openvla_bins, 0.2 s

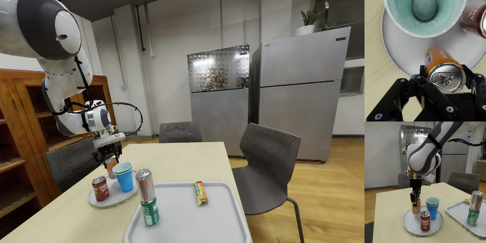R -385 233 734, 10 96 25, -73 25 -64, 58. Camera 482, -10 -97 -24

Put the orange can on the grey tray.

126 105 122 128 129 127 55
